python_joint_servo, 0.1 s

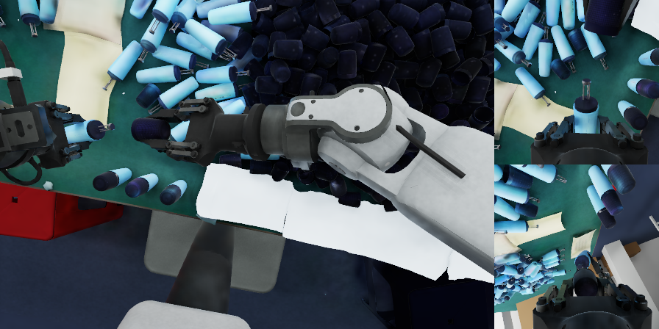R joints 34 48 -95 106 -90 3 29, 339 118 253, -16 90 -41, -94 0 35, 36. L joints 97 73 -33 -127 -98 20 9, 310 243 188, 3 1 -100, -93 -37 -3, 34. Camera 370 -25 721, -11 -3 -99, 20 -98 1
right.servo_j([0.586, 0.835, -1.652, 1.848, -1.567, 0.044, 0.514])
right.gripper.move(0.036)
left.servo_j([1.700, 1.272, -0.578, -2.210, -1.714, 0.354, 0.164])
left.gripper.move(0.034)

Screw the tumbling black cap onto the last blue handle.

right.servo_j([0.556, 0.887, -1.641, 1.840, -1.558, 0.031, 0.475])
right.gripper.move(0.000)
left.servo_j([1.651, 1.279, -0.618, -2.249, -1.584, 0.353, 0.181])
left.gripper.move(0.000)
